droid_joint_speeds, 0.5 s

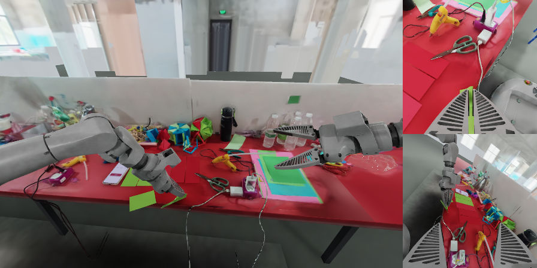R joints -76 -68 38 -115 37 -3 65, 471 -212 316, 43 79 -44, 85 -20 49, 119. L joints -6 67 61 -123 -62 64 -18, 494 111 81, 24 -43 -87, -87 -49 0, 8. Base. Camera 43 26 612, 87 1 -50, 0 -100 -1

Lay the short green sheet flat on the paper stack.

[0.00, 0.00, 0.00, 0.00, 0.00, 0.00, 0.00, 0.01, -0.21, 0.04, 0.09, -0.03, -0.16, 0.04, 0.03, 1.00, 0.000, 0.000, 0.000]
